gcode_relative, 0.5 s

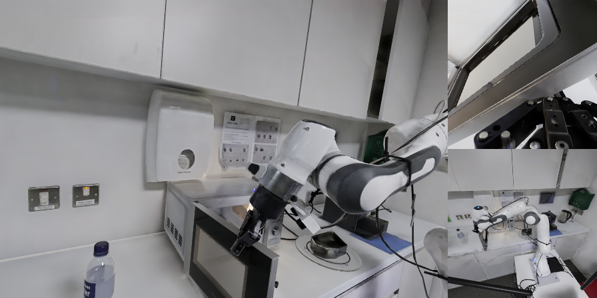R 259 668 236, 26 33 -91, -81 58 -2, 0. Camera -132 956 520, 86 -50 -11, -49 -87 10

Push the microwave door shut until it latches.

G91 G1 X5.0 Y-56.2 Z0.2 A0.0 B-0.1 C-5.2 S0.0
